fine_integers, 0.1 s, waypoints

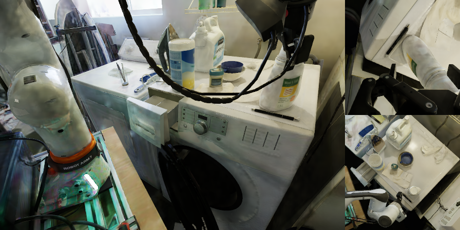R 565 -230 196, 36 18 -92, 41 86 32, 84. Camera 89 -482 354, 38 73 -57, 86 -51 -8
56482,-23018,19569,6725,27233,3742,8400

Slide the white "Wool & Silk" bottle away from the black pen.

62053,-20287,25822,4498,26308,60,8366
